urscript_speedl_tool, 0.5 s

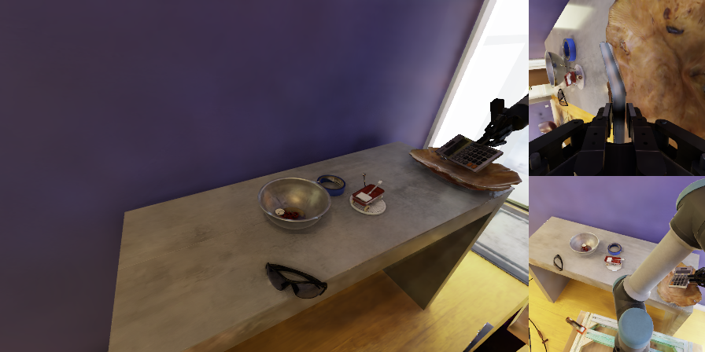R 732 325 695, -77 59 -24, 58 81 13, 16. Camera 452, -1 54 84, 100 2 0

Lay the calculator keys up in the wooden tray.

speedl(in_tool([0.003, 0.057, 0.044, 0.10, 0.00, -0.01]), a=5)
rq_move(255)
